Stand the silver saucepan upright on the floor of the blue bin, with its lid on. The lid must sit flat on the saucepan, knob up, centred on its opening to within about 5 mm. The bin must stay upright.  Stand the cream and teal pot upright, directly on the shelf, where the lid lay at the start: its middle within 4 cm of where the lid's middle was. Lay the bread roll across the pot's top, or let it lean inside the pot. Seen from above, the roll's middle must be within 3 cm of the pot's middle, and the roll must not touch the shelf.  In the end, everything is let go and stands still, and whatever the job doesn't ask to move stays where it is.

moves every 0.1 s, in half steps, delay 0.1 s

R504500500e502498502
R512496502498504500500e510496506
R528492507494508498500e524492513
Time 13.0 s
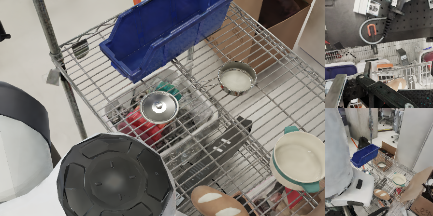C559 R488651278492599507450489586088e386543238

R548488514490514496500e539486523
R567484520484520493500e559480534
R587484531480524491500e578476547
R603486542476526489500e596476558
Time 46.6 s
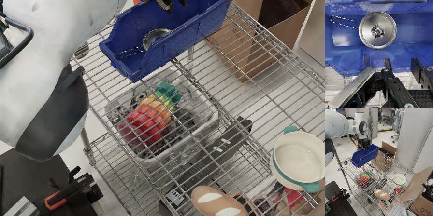C559 R511683430507600507577490562036e456599317

R522484393496494508500
R520494397498492508500
R518498399498492508500
R518500401498492508500
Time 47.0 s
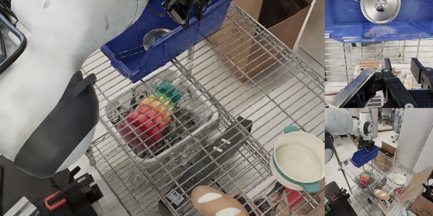C559 R521682415507600504578492562036e461590308

R518500401500492508500
R518500403500494508500
R517498405502494508500
R517498407502494508500
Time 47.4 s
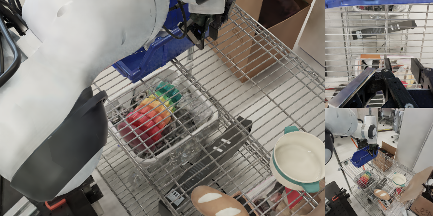C559 R528684404506600503578493563036e464585302

R517498409502492508500
R519498409502492508500
R519498411502494506500
R519498411502494506500
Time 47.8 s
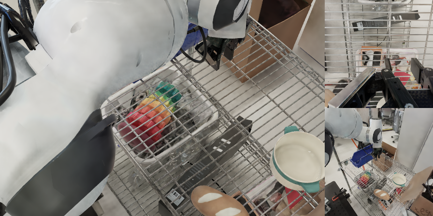C559 R537687389506600503578494563036e468582294

R519498413502494506500
R521496413502494506500
R523496413502494506500
R523498413502494506500
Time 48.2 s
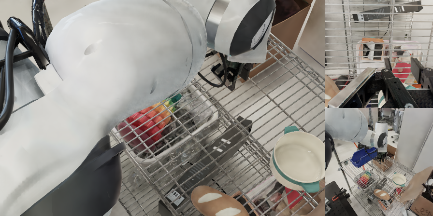C559 R544689377506600502578494563036e470580288

R525498413502494506500
R525498415502494506500
R525498415502494504500
R525498417502494504500
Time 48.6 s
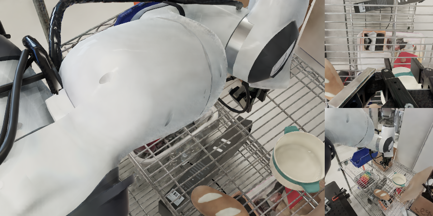C559 R552691365505600502578495563036e473580282

R525498417502494504500
R527498417504494504500
R527498421504494504500
R512494442504494504500
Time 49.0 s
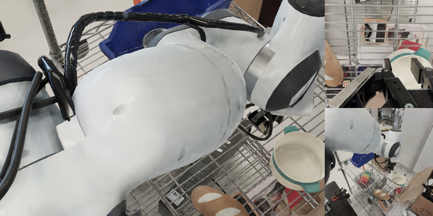C559 R559692354505600501577495563036e475580278

R508496452504494506500
R503496460504494506500
R503496462504494504500
R501496470504494504500
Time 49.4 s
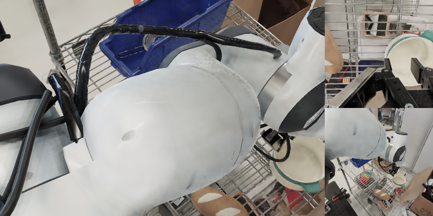C559 R564693346505600501577495563036e476580274

R499496474504494504500
R497496480504494504500
R495498482504494504500
R495498484504494506500
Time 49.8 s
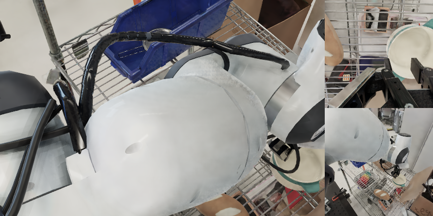C559 R566694341505600501577495563036e476580273

R495498486504494506500
R492498490506496506500
R494498492506496506500
R494498492506496504500
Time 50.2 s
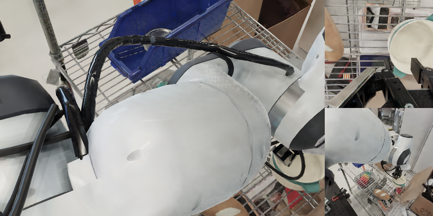C559 R568694338505600501577496563036e477580272

R492498496504494504500
R490498500504494504500
R488498502504494504500
R488498504506494504500
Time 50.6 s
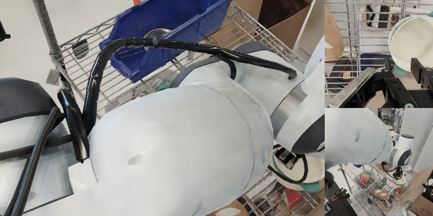C559 R568694337505600500577496564036e477580271

R488498504506494504500
R490498502504496504500
R490496500
R492496500
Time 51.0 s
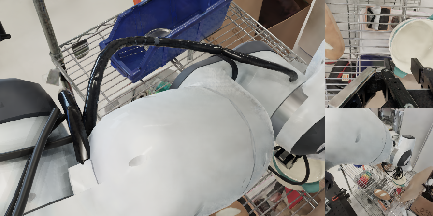C559 R568694338504600502576496565036e477580271

R494496500
R496494500
R496494500
R496494500
R496494500
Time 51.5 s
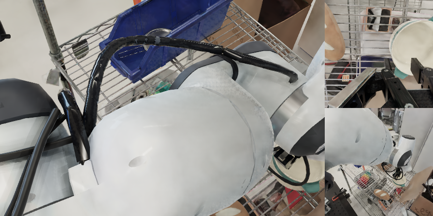C559 R567694338503600503576496565036e477580271

R498496498
hold
hold
hold
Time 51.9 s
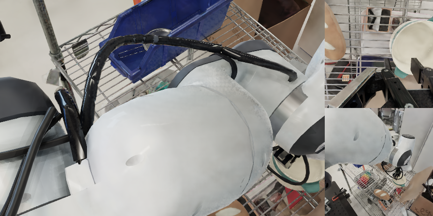C559 R567693338503600503576496565036e477579271

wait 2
R502526502
R504552500
R506576500
R510588500
R514586501
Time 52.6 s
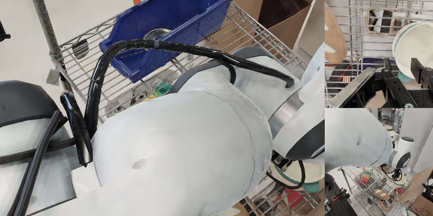C559 R565700337502600503576497565036e478581271

R516576503
R520562505
R522550505496500494500
R524542505496498494500
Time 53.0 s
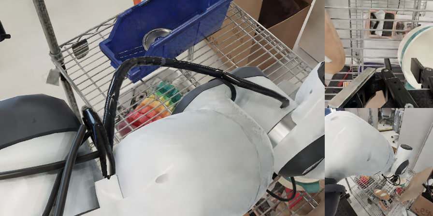C559 R564708337500600505576497565036e480585271

R526538505494498494500
R526532505494498494500
R526532505494498494500
R526534505494498494500
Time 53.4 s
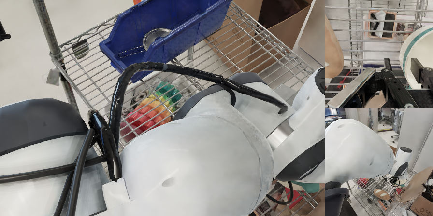C559 R564711337500600505576497564036e481587271

R526536503494498494500
R526534503494498492500
R526528503494498492500
R526524505494498494500
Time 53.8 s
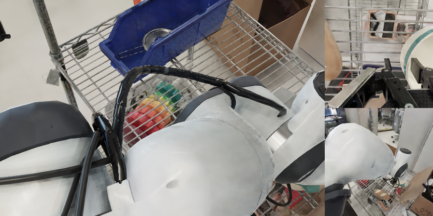C559 R564713337500600505576497565036e481588271

R526520505494498494500
R526518505494498494500
R524518503494498494500
R522518503494498494500
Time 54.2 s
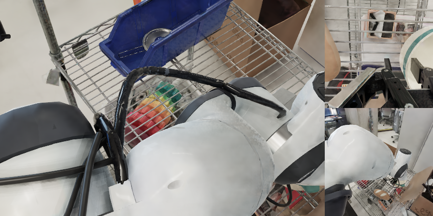C559 R565714337501600505576496565036e481589272

R520516503494500496500
R514512503
R510504502
R504500498
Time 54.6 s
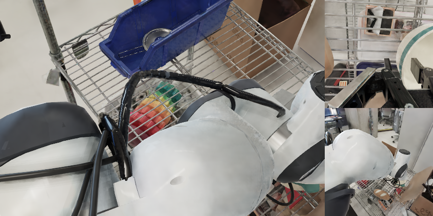C559 R567716338503600503575496566036e482592273

R500496496
R496494494
R494496496
R494496496
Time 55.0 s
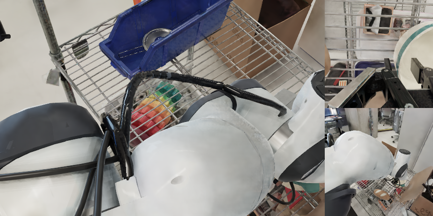C559 R568716338503600503576496565036e482593274

R494496498
R494496498
R496496498
R496496500
R496496500
R496496500500500500463
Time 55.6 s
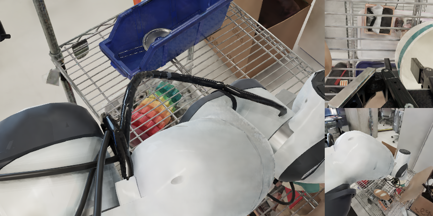C559 R568716338503600502576496565036e482593274

R496496500500500500463
R496496500500500500466
R496496500500500500476
R494496500500500500486
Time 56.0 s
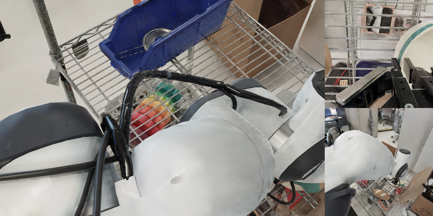C559 R568716338503600502576496565009e482593274

R494498500500500500495
R490476502
R486452505
R467440515
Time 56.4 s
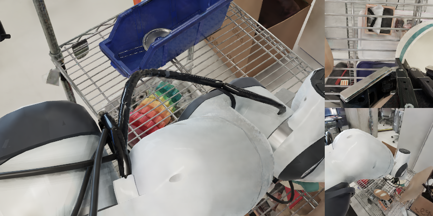C559 R567715338503600502576496565003e482591274

R449434522
R429446527
R417460529
R413474531
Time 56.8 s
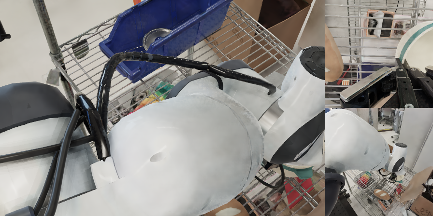C559 R561707342503600502576497565003e478584274

R415484535
R419490539
R420494541
R422494541504500496497
